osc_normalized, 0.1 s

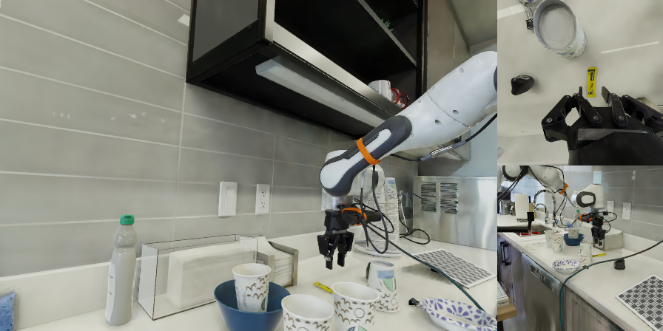R 651 -204 85, 3 -6 -100, 17 98 -5, 50. Camera 237 531 316, 75 -65 7, -66 -75 6

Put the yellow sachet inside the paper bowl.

[0.006, 0.001, -0.005, 0.008, 0.004, 0.014, -0.13]
